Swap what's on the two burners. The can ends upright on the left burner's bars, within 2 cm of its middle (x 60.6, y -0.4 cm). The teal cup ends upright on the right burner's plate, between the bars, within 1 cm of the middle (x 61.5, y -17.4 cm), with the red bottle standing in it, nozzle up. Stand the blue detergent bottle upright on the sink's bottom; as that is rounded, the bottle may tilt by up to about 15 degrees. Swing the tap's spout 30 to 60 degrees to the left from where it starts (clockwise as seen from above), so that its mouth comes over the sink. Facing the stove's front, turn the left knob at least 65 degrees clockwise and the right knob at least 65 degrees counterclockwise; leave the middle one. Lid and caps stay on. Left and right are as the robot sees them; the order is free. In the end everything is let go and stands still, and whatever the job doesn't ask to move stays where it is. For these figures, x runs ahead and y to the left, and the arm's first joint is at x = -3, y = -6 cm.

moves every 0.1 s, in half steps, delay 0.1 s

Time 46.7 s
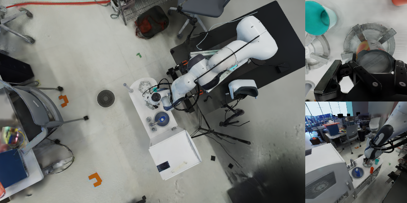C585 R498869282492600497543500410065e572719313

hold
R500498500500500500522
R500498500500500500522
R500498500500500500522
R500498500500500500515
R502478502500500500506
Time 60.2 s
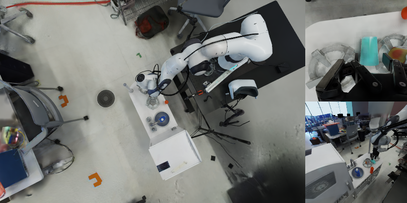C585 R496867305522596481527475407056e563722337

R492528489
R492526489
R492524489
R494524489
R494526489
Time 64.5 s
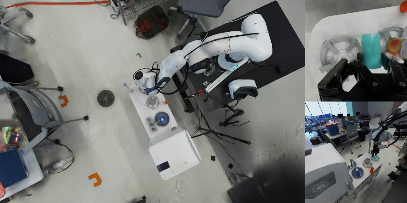C585 R489857308519597482525478406047e561713338

R513456502495494497490
R512464498495494497490
R507466494496496499490
R503466493496496499490
R501468494
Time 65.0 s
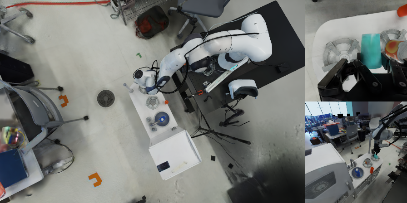C585 R491854309520596483526478406047e561708339

R501474494
R503486495
R505496495
R505502497
R502506498
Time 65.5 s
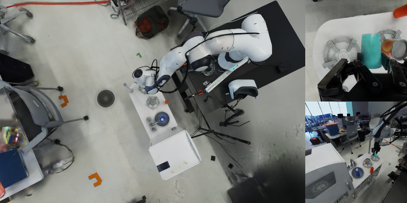C585 R491850309520596482527476407047e560704339

R500506498
R495504497
R495504497
R496504499
R496504499
R496504499
R496504499
R496504499e500508500
R498506500498498500490e500508500
R502508502496496499490e500510500
R509512504493494497490e500512502
R514516507491492498490e501512504
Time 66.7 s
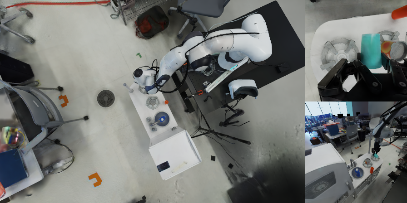C585 R492850308522595480527474407047e560704339

R517518511487490498490e499514504
R519520512485488497490e501514504
R523520512483486497490e501516504
R525520511479486498490e499516506
R524522509478484500490e499518506
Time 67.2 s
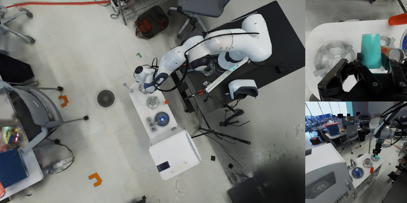C585 R496853309525592471532464413047e560706340

R524522509474484503490e500518508
R522522508473484506490e500520508
R520520506469484508490e500520508
R517518505467484511490e500522508
R513516503466484515490e502522510
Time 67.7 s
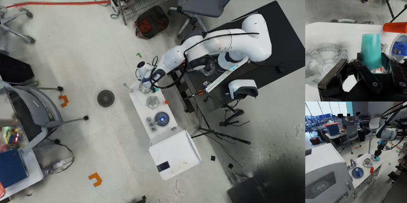C585 R501856308527585455540448425047e560709342

R509516502465484519490e502522510
R503514504464486524490e502524510
R499514504465488530490e502524512
R493512506466490533490e502524512
R487510507469490537490e502524512
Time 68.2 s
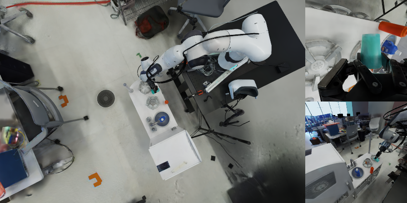C585 R502857306520575436554438444047e560712344

R482508510471492539490e502522512
R476506513474494542490e502522512
R471506516477496546490e503524514
R467506519479498549490e503524514
R464504524482500551490e503524514
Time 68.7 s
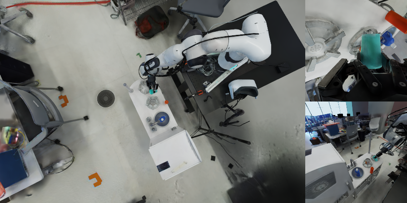C585 R497856305503563422572444458047e560715347

R463504528486502550490e504524511
R462504532490502549490e504522511
R462504534494504548490e504522509
R462504536495504548490e504520509
R465504538499506545490e504520509
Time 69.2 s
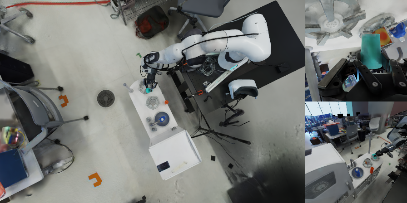C585 R488853308482551416586466461047e561718349

R467506539502506540490e504518509
R471506539504506538490e504518507
R475506538505506534490e503516505
R481508535506504527490e503514505
R488510531506504521490e503514504
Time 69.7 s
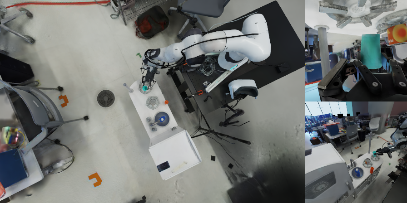C585 R481851313465542416590490457047e561720351

R493512528506502517490e503512504
R499514523506502511490e502510502
R504516520505500505490e502510502
R507518515
R509518514
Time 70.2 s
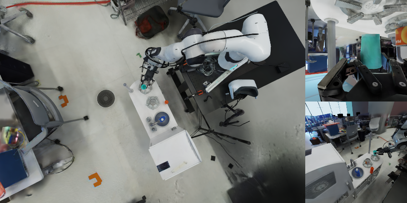C585 R478850315459539418589500455047e561721351

R511518514
R511518514
R511516512
R507512507
R502506502
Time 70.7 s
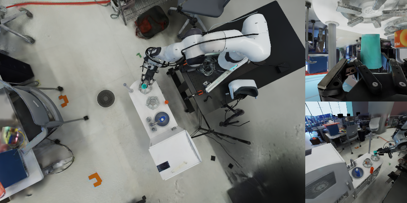C585 R479852317459540418589500455047e561721351

hold
hold
hold
hold
hold
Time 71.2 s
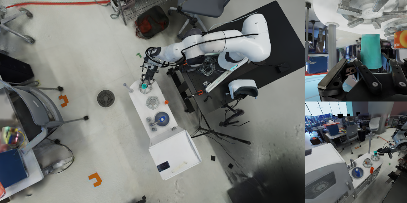C585 R479852317459540418590500456047e562722351

hold
R502512502498508500490
R503524504496516501490
R503532505495522503490
R505538505495524503490
R501536506495520503490
R497530507496516503490e510532500
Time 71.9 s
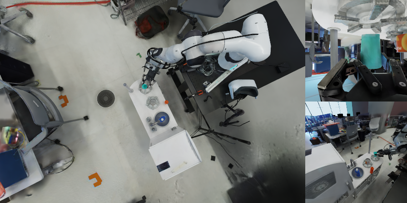C585 R480856317452538421586499448047e562725351

R489524508496512503490e511532496
R489520506499506504490
R492518500
R493518497
R493518497
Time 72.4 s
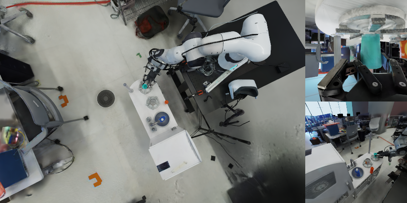C585 R480861318447537423583500444047e564730351

R494518499
R496514501
R496510501e509518492
R494506501e507512493
R498506500
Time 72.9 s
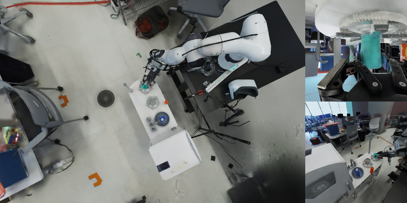C585 R479863318447536423583502444047e566733351

R500506500
R502506502
R502504502
R502504502
R504504501
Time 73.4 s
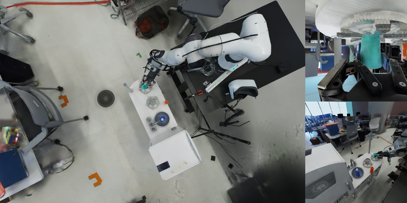C585 R478863318447536423583501444047e566734350

R504504501
R504504501
R504504501
R504504501
R504504501500500498533
R504504501500500498533
